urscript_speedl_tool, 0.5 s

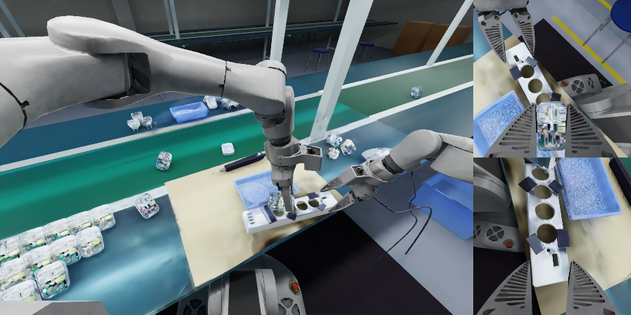R 345 593 431, -37 91 18, -13 -24 96, 72. L 173 514 372, 26 96 -6, -26 0 -97, 57. Base. Camera 631, 0 66 75, 100 0 0

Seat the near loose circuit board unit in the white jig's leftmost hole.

speedl(in_tool([0.000, 0.000, 0.000, 0.00, 0.00, 0.00]), a=5) # right
rq_move(112) # right
speedl(in_tool([-0.013, 0.004, 0.039, -0.02, -0.03, 0.00]), a=5) # left
rq_move(146) # left
set_base([0.000, 0.000, 0.000])
